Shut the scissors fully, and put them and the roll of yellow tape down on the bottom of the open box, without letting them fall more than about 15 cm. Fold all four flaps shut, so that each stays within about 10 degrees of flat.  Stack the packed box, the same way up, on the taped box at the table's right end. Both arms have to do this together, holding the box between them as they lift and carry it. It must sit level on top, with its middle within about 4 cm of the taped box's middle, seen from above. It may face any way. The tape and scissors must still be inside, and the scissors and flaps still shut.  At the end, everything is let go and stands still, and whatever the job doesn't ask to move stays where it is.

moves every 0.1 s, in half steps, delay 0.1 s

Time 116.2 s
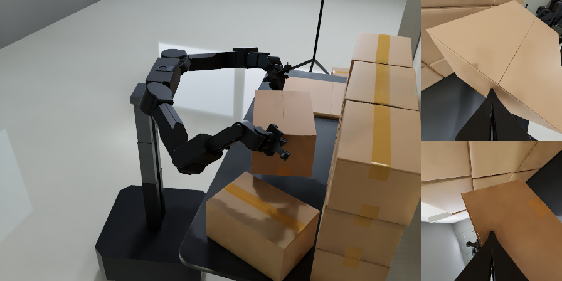C534 R572721568573543554456589489000e475734560 L581724660518560422413473459000e541712767

R503498540500488498500 L469490464496510499500 B498481481
R503498540500488498500 L469490464496510499500 B498481481
R504498540500488498500 L469490464496510499500 B498481480
R504498540500488498500 L468490464496510499500 B498481480
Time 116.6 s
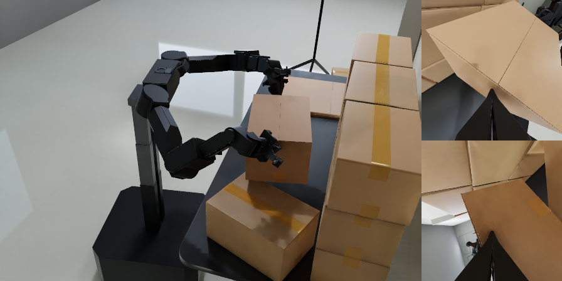C534 R566721558575543551455589491000e468734553 L578724650515560422411473463000e543712758

R504498540500488498500 L468490465496510499500 B498481480
R505498540500488498500 L468490465496510499500 B498481480
R505498540500488498500 L465490466496512499500 B498481480
R506498540500488498500 L467490466496512499500 B498481480
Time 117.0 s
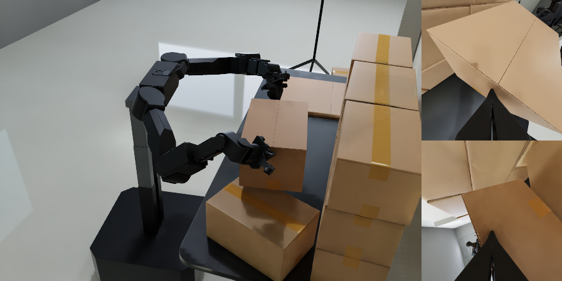C534 R558721546577543547455589493000e460734546 L574724638511560421410473467000e544712747

R506498540500488498500 L466490466496510499500 B498481481
R507498540500486498500 L466492466496510499500 B498481481
R507500539500486498500 L466490467496510499500 B498482481
R507500539500488500500 L465490467498510499500 B498482480
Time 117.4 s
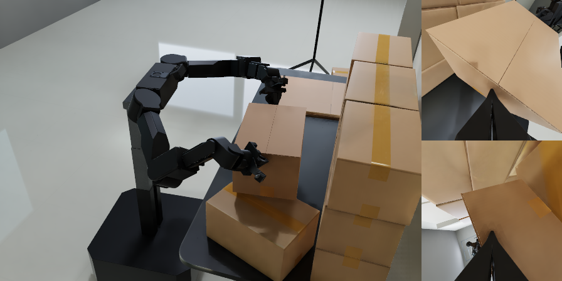C534 R551720536579542544455589495000e453734540 L571724627508560421408473471000e544712738

R508500539500488500500 L465492467498510499500 B498482480
R508500539500488498500 L465490468496510499500 B498482480
R508498539498488499500 L464490468496510499500 B498481480
R509498539499488498500 L464490469496510499500 B498481480
